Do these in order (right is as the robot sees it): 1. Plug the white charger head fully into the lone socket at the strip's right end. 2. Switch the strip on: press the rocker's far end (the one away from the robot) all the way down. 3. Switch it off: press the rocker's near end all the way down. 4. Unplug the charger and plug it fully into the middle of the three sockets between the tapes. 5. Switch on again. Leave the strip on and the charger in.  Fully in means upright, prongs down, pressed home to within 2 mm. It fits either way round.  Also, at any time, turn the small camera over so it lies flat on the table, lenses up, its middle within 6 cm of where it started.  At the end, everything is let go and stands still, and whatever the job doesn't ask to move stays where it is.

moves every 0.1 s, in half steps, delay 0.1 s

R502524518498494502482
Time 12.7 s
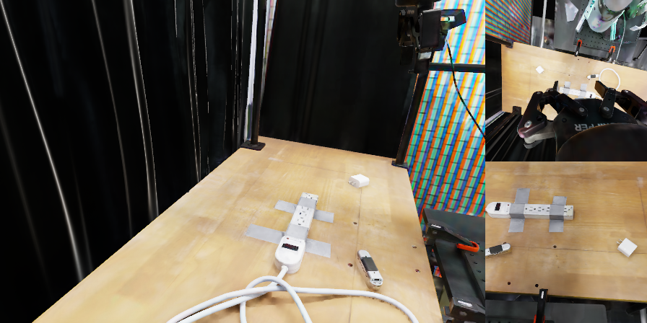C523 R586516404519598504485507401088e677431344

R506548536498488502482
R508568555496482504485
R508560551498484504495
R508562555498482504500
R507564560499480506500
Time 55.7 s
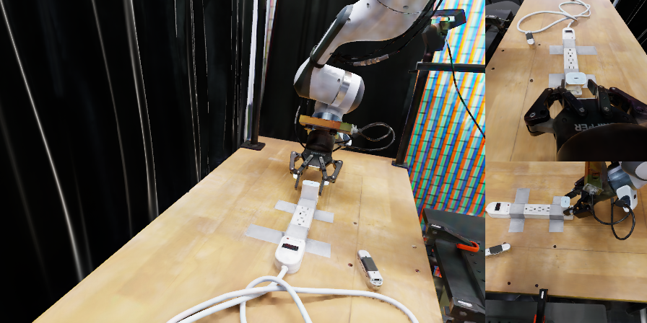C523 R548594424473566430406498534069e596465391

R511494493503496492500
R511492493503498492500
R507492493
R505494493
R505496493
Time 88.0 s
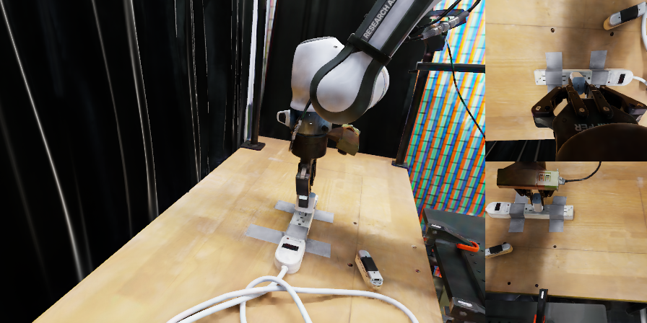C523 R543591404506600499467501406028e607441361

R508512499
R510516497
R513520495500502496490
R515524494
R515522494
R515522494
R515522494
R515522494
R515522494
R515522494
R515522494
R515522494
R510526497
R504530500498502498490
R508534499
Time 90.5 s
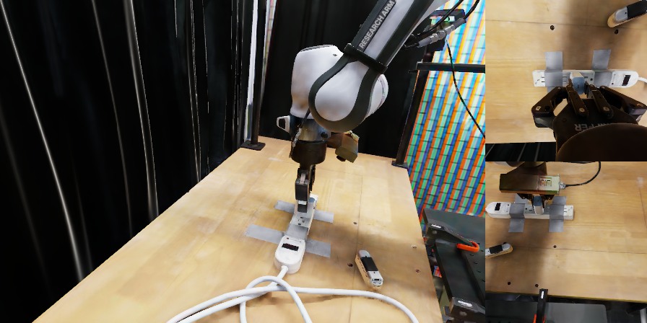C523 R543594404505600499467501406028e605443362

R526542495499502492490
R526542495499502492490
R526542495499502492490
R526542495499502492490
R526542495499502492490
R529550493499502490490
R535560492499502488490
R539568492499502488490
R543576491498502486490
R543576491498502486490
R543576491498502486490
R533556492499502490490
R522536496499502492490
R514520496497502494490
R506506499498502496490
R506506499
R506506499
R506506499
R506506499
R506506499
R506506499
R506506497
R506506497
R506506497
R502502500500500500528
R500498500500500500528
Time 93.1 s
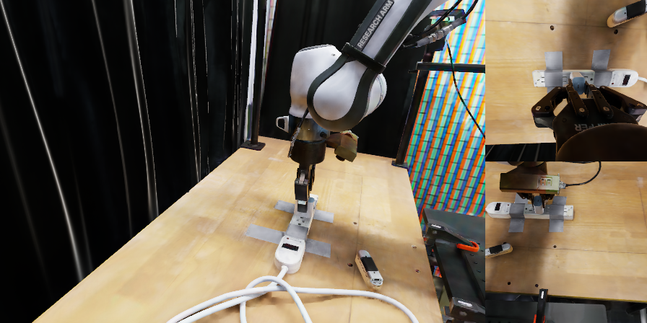C523 R543594404506600498467500406028e605443362

R500498500500500500528
R496496500500500500519
R492490499500500502510
R490488499
R488486499
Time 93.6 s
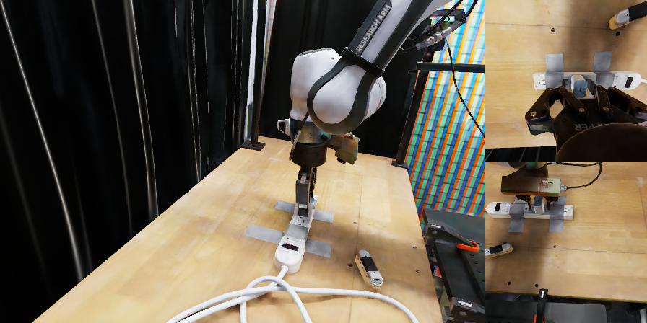C523 R544596404507600498466501406056e604444363

R488486499
R490486499
R494488497
R498490496
R501492494
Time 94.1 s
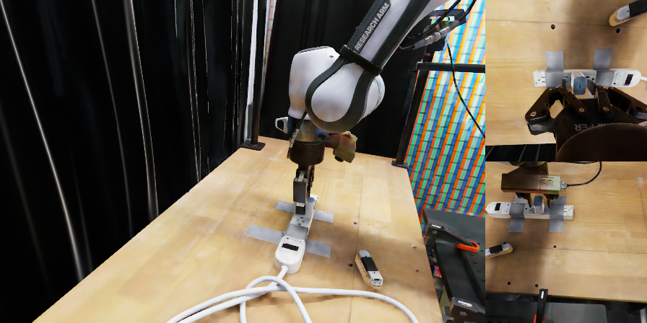C523 R542595405506600499467501406056e604444362

R501494494
R504494496
R504496496
R504498496
R506500497
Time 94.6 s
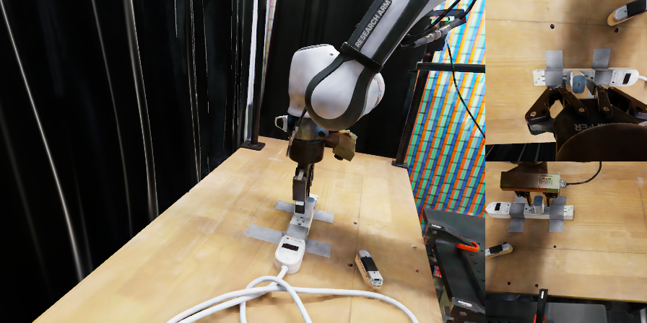C523 R542594405506600498467500406056e605443362

R506502497
R506502499
hold
hold
hold
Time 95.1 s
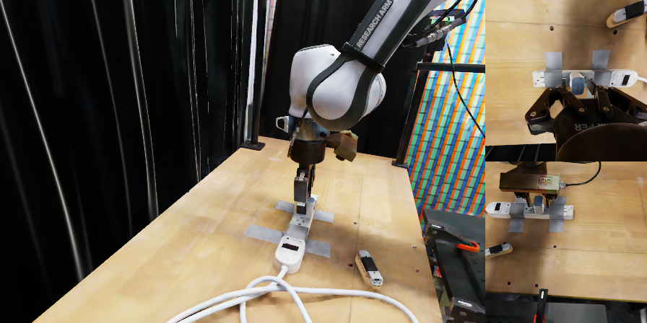C523 R543594404506600498467500406056e605443362

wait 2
R498472502
R496444502
R493422491
R494410479500500496500
R489428453497500490460
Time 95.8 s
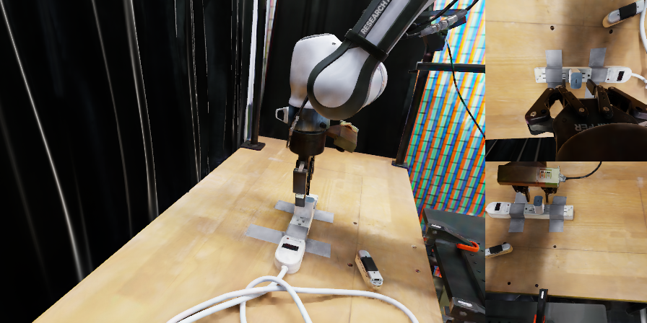C523 R541586403505600497467499406056e609440361

R482450431496500486460
R475470420498500484460
R478488444500500486460
R472506447502500484468
R470520447502502484478
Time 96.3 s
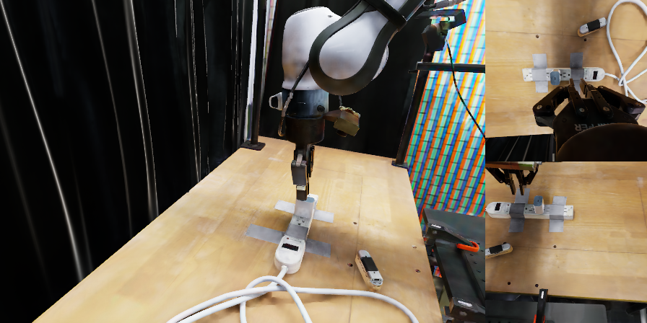C523 R538579389510599493467497406012e613437357

R465530441502502482488
R461548438502500480500
R459558440502500480500
R460562448500502482500
R464554464500502486500
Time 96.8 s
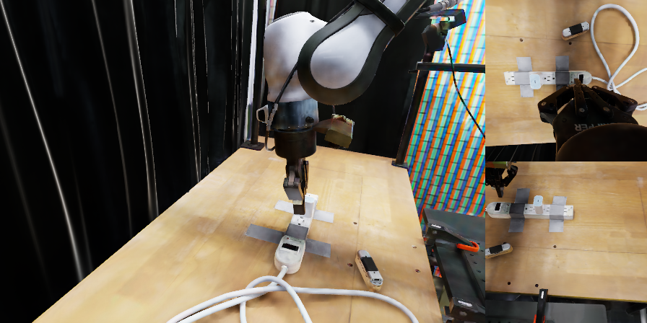C523 R534583376518598492468498405000e608440354

R469552475501504488500
R474550483501504492500
R476544486501504494500
R481542492501504494500
R481540496
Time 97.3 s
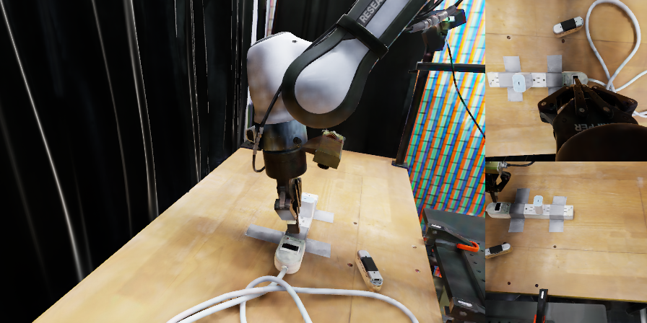C523 R532589372522597492468499405000e602444353

R482540498
R482536500
R480536500
R480534500
R480534502
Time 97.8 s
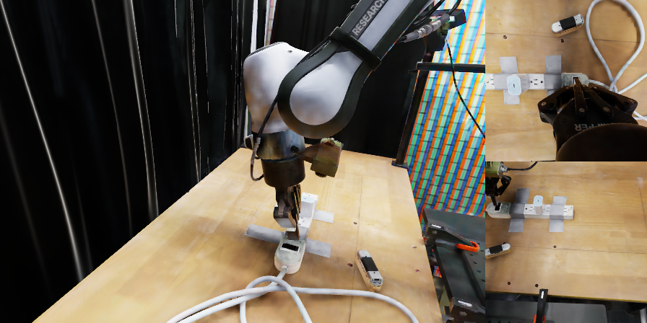C523 R532592372523597491468499405000e600446352

R480534502
R478532502
R478528502
R478524502
R478522502
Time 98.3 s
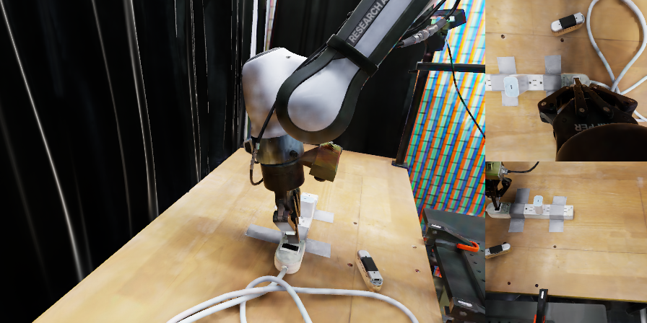C523 R532594372524597492467500405000e599447352

R478522502
R480522502
R482522502
R488516503
R492510505
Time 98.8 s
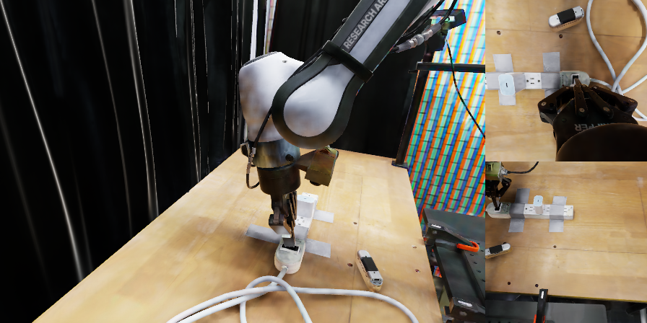C523 R530596372523597492467500406000e597449353

R496502502
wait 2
R504498500
R504498500
R504498500
R504498500
R504498500
R504498500
R504498500
R504498500
R504498500
R504498500
R504498500
R504498500
R504498500
R506500499
R508504499
R510508499
R514514498
R518522498500498498500
R524530497500498496500
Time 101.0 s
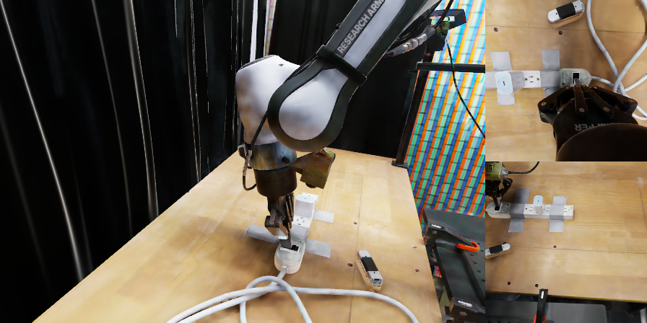C523 R529597372523597492466500406000e596450353

R528538497
R532546497499498494500
R538556496499498492500
R542564495501498492500
R548572495501498490500
R552580494501498490500
R552580494501498490500
R552580494501498490500
R542562495501498492500
R530542497499498494500
R520526498
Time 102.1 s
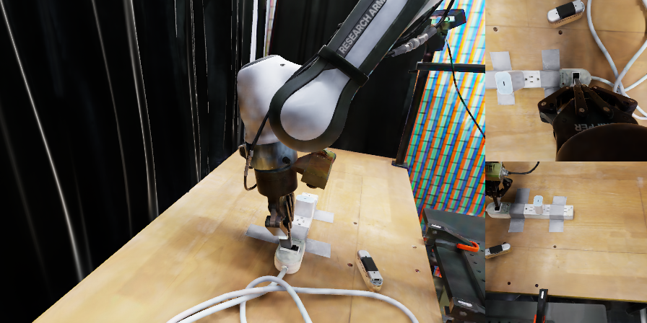C523 R529597372522597492466500406000e597449353

R510508499500500498500
R510508499
R510508499
R510508499
R510508499
R510508499
R510508499
R510508499
R510508499
R508480499
R506450499
R514434500498506496500
R522420502495512494500
R537426506493526489540
R549438511490538485540
R558452512486546483540
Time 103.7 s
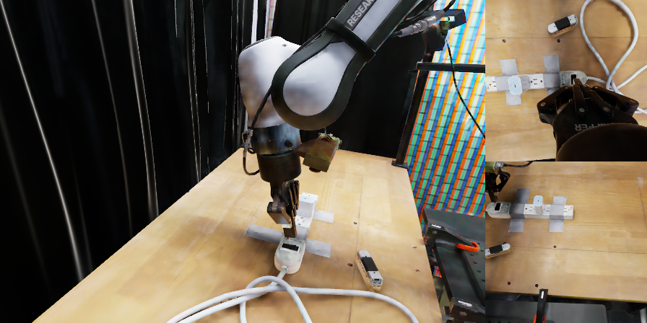C523 R532588372525596488458500409013e601445354

R561462507484552482540
R561466503482554482534
R559468502482554482524
R556472498482554484515
R554474498484554484505
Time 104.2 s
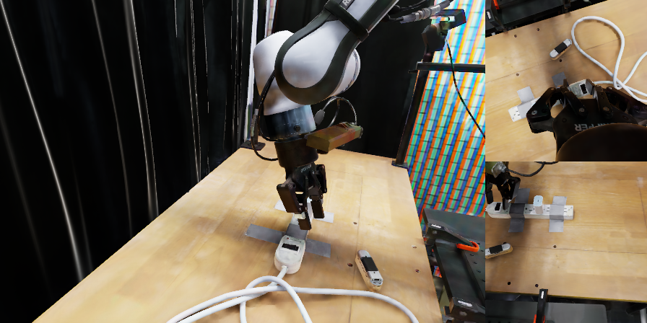C523 R543584375529591472432500427056e605442358

R554478496482554486500
R552482496479554488500
R552488496477554490500
R552492498475556493500
R550498499475556495500
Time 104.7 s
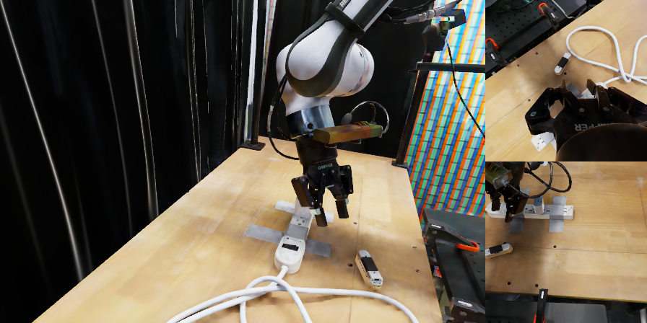C523 R554585375525585454412500452056e608441362

R548500499475556495500
R544502499475552497500
R536500498477546496500
R526498499480538498500
R512492497486526502500
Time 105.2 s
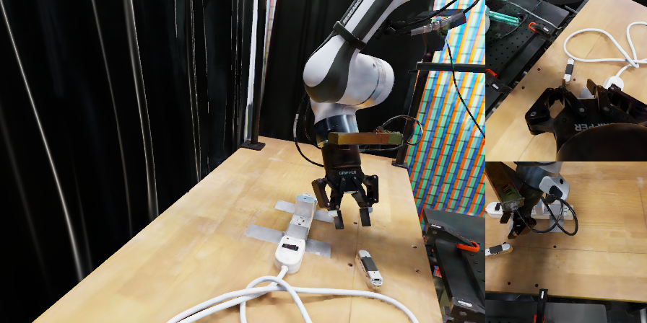C523 R564588376512578439402501481056e609441367

R506494497488522501500
R502494498488518503500
R504494500488520503500
R504496504488520503500
R507496505488520503500
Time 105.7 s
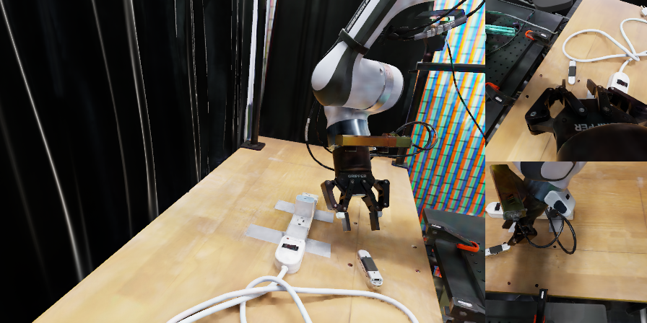C523 R567589376506575435400502492056e610441369

R505498506488520503500
R500496504490514505500
R494494503490510505500
R490494503493504507500
R486492504493502507500
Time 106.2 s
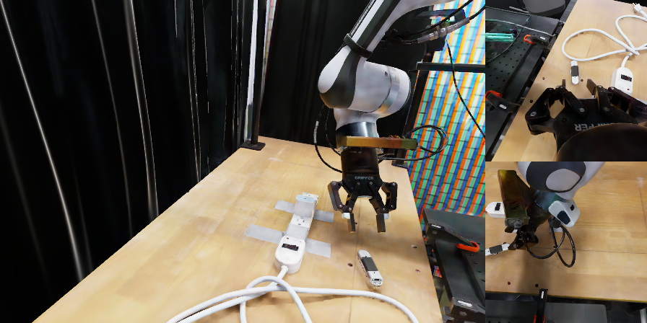C523 R569590376502574432400503500056e611441370

R486492504495502507500
R486494504495502507500
R487494505495502507500
R489496507
R493500507
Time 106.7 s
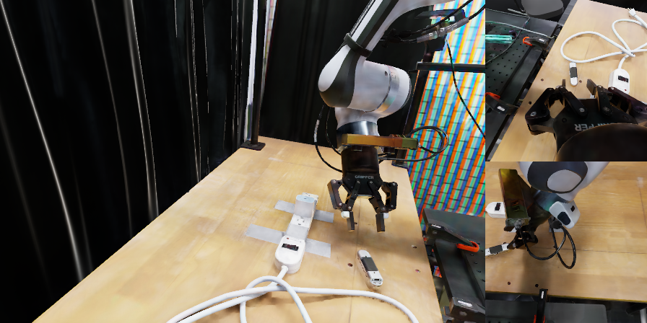C523 R568589376499572431400500501056e611441371

R494502505
R498504502
R500504500
hold
hold
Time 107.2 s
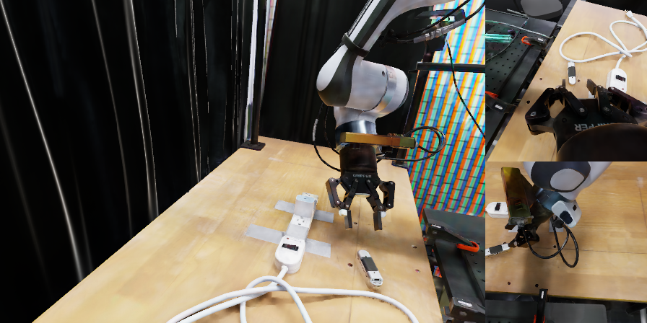C523 R568589376499572430400500501056e610442371

hold
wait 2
R499518488
R500534480
R501548474
R503552475
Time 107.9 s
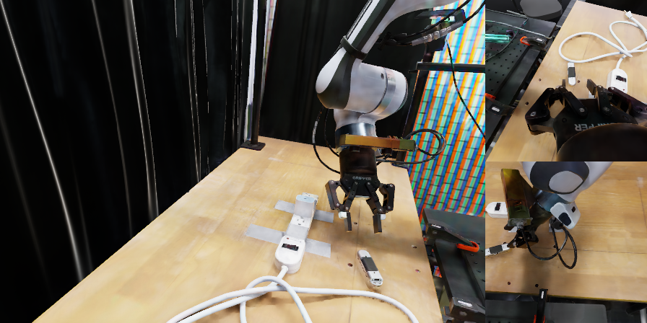C523 R567591374498570429400499501056e608443371

R504552483506500497500
R503546490508500497500
R499538494508500499500
R498532496508498499500
R498530496506498499500
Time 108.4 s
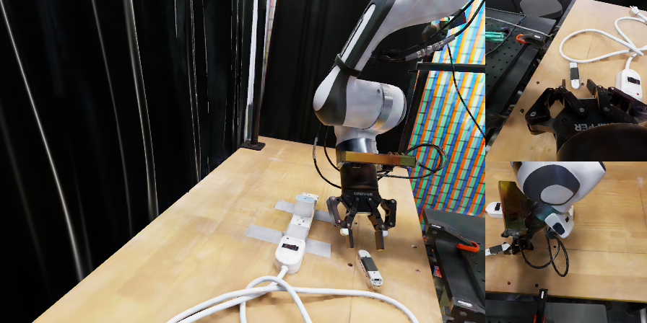C523 R568597371499570429400500501056e604446372

R498528496506498499500
R498530496508500499500
R500526498508500501500
R500522500508500501500
R500516502508498499500
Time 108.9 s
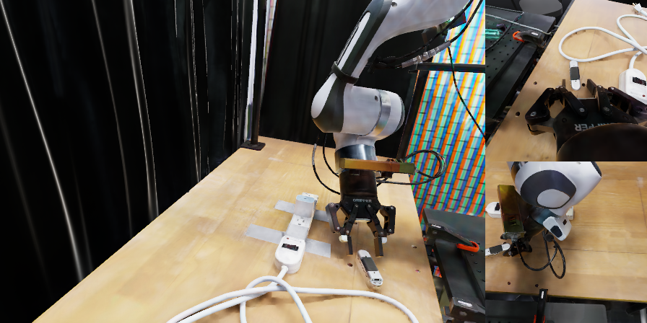C523 R568600369499570428400500501056e602448372

R500512504506498499500
R500510504506498499500
R500510504506498499500
R502510504506498499500
R502508502
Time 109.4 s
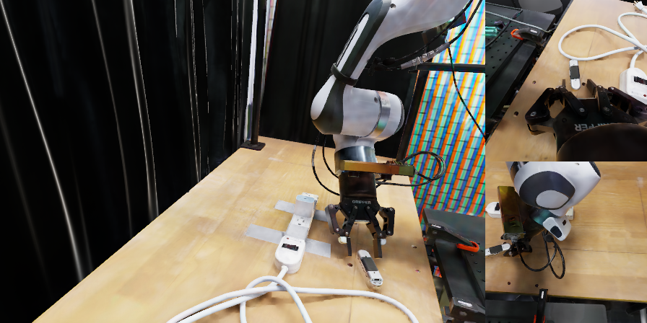C523 R567601370499571430400500501056e602448372

R504504500
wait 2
R504498500
R504498500
R504498500
R504498500
R504498500
hold
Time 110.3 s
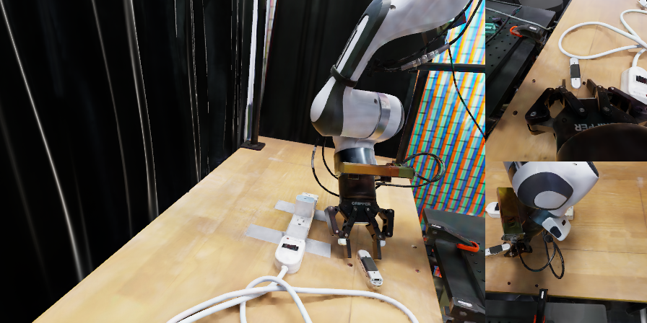C523 R568602370500572430400500500056e601448372

hold
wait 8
R500496500500500500460
R500496500500500500460
R500496500500500500460
R500498500500500500460
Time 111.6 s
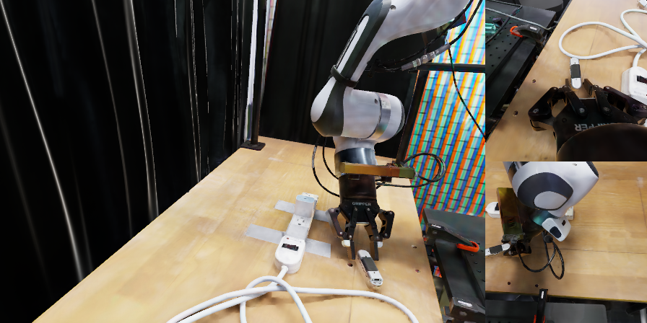C523 R568602370500572431400500500032e601448372

R500498500500500500468
R502498500500500500475
R502498500500500500475
R500498500500502500475
hold
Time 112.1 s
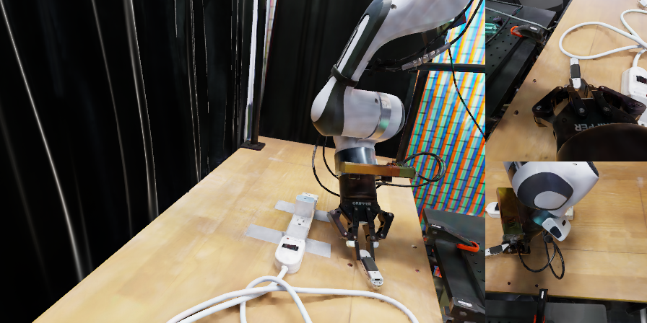C523 R568602370500572431400500500025e602447371

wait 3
R498472500506502499490
R498442500512504497490
R500434502526510495490
R500432500538514494490
R502440498546516493490
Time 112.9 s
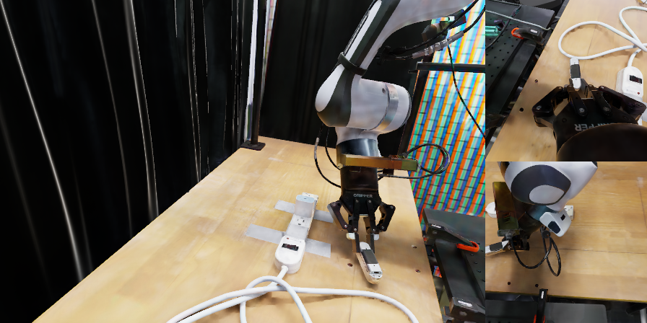C523 R567596372499579439400501504025e609442367

R508448495549518491490
R510454495551518490490
R510460499551518490490
R508462501549520493490
R506466503550520495490
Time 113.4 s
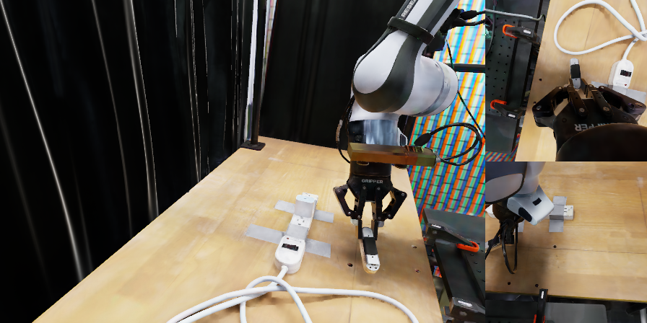C523 R568589373500595469401505514025e625432359

R504468504550520495490
R502472504550520495490
R502476502550520495490
R500480502550522495490
R501484506551522492490
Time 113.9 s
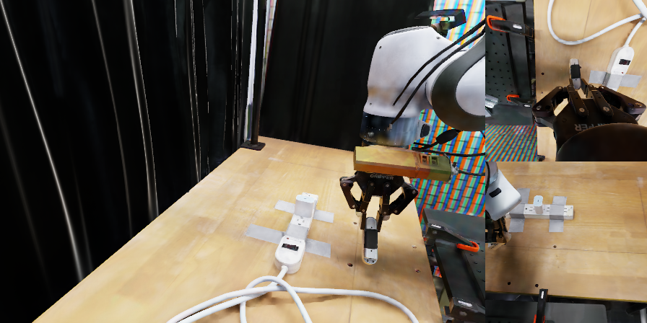C523 R568584373504600500403503525025e635429357

R499486512553522488490
R504490518552522480490
R499490524554522476490
R491492529554522474490
R487498528553520472490
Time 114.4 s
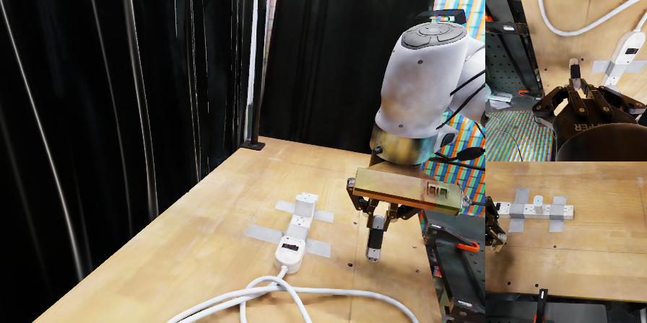C523 R571582373513595529407502537025e635429354

R484510524553520470490
R484518520553520470490
R484524518553518468490
R484526518553518468490
R482526516553518468490
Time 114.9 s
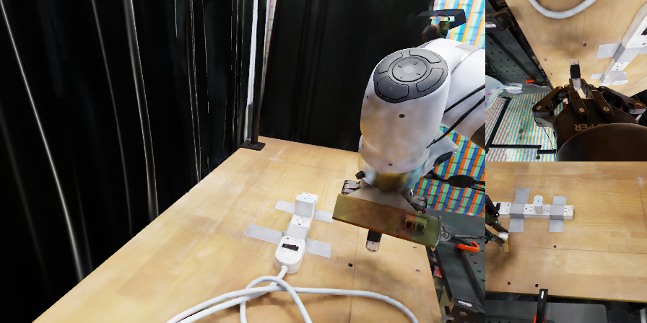C523 R572581375530581550412503548025e624432350

R482526516553518468490
R483526514555518468490
R485528510553518466490e363608424
R486532504541514473490e389598428
R488536501528512479490
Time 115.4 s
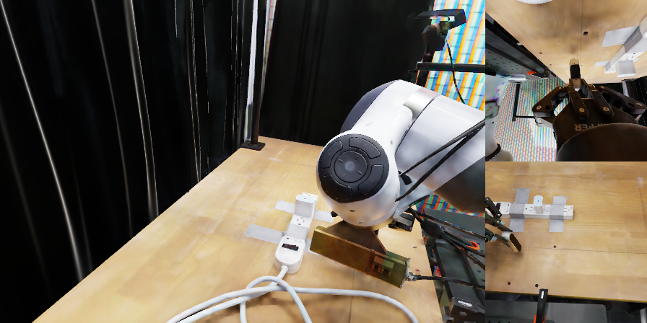C523 R571583378547555569418500557025e605443342

R492534501519510486490
R494530503511508489490
R494530497505508491490e467544459
R491532489501508494490e473542453
R486536481500504496490
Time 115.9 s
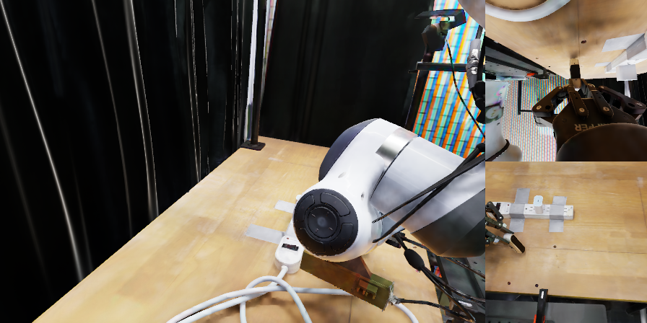C523 R570587378551549571419497559025e598450335

R481542474495502494490
R481538476495502494490
R479538474493502495490e479538456
R475544471486502500490e485532457
R472550463480502504490
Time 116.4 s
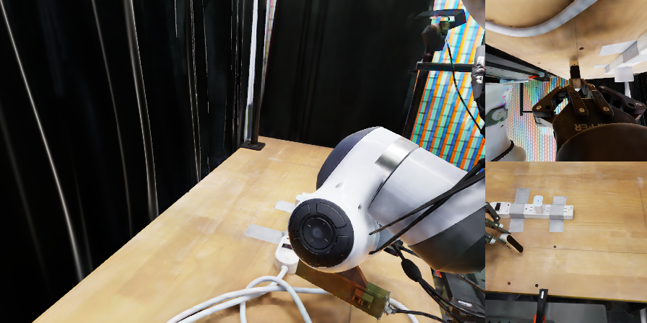C523 R568589375550550571420496559025e597452330

R470558461475500509490
R470562461471500511490
R474562467469500511490e496512482
R481558474471502509490e498510482
R492544483477500507490
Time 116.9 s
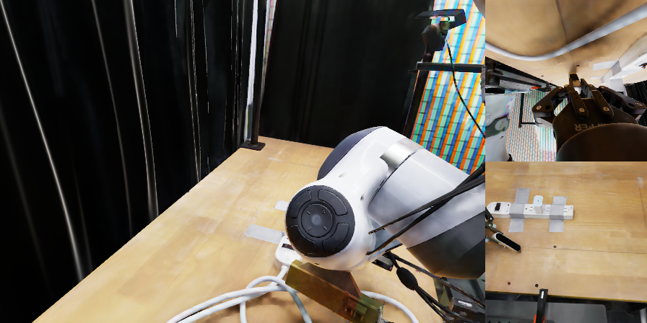C523 R562596368544564563420496560025e599452327

R496540486480500504490
R499538488480500504490
R499538490480500504490e500508484
R501536492480500504490e500510480
R503534494484500502490
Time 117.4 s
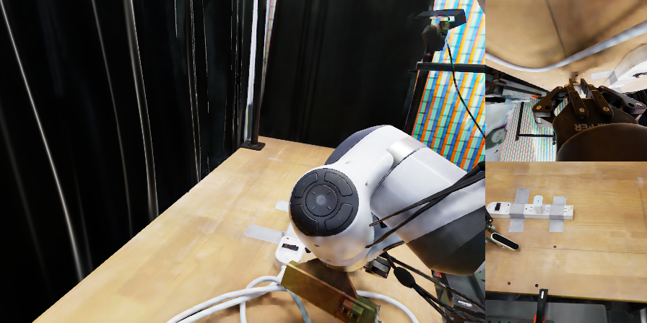C523 R560600366540572557420497560025e600452326

R506522495490500497490
R506514497493500495490
R508514499493500495490
R506514499495500494490e496512482
R506514499495500494490e496512482
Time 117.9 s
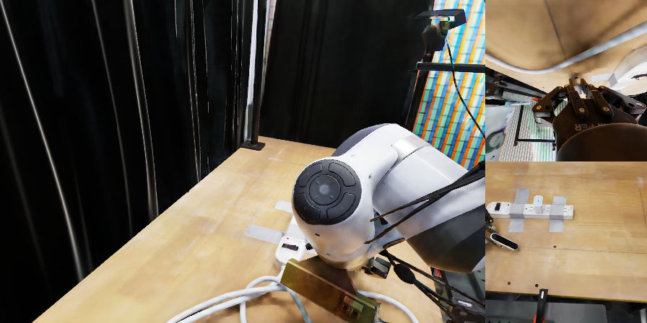C523 R560600366539574555420497560025e601452324

R506514499495500494490
R506514499495498494490
R504514502495498494490
R502514504497500494490
R502514504
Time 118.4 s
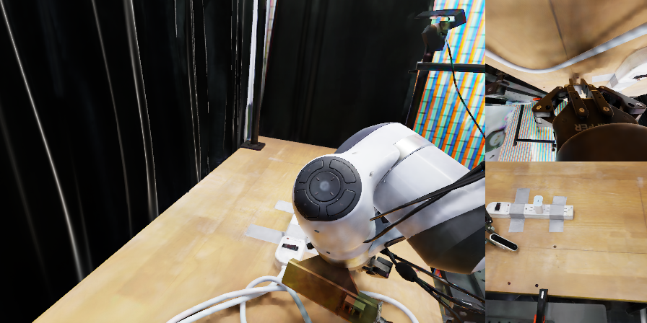C523 R561600365540575554420499560025e601452323

R500512504
R496510502
R494504501
R494502499
R494498499
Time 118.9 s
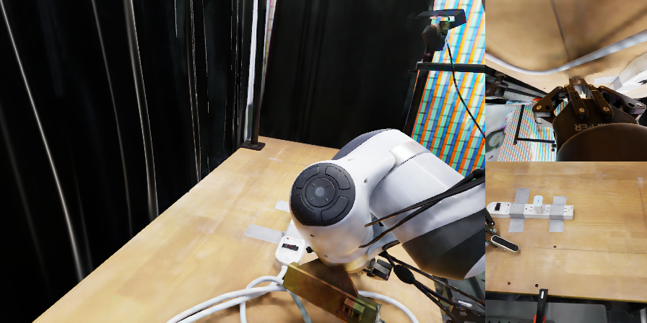C523 R562602366541574553420501561025e600453322

R496498498
R496496498
R496496498
R498496498
R500496500
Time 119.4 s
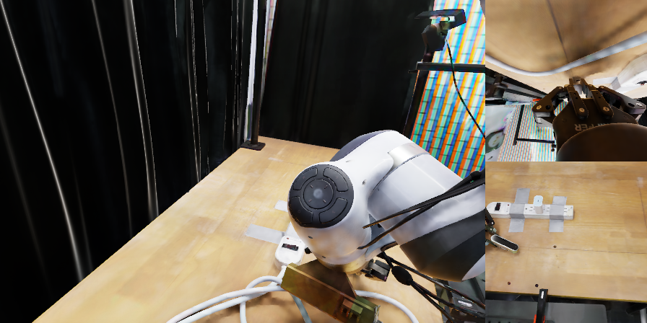C523 R561602366541574554420500560025e600454322

R502496500
R504496500
R504496500
R504496500
R504496500
R504496500
R504496500
R504496500500500500523
R504496500500500500523
R504496500500500500523
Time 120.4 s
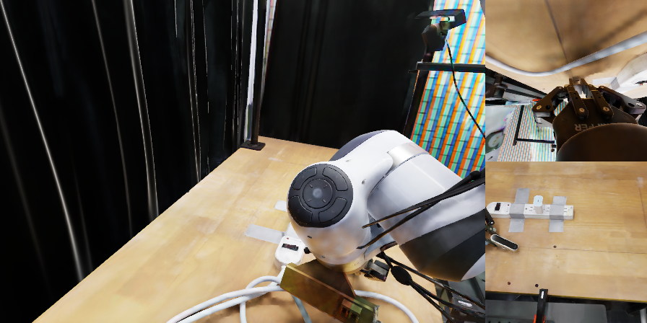C523 R561602366541574554420500560029e600454322

R504496500500500500515
R504496500500500500506
R504496500
R504496500
R502498502
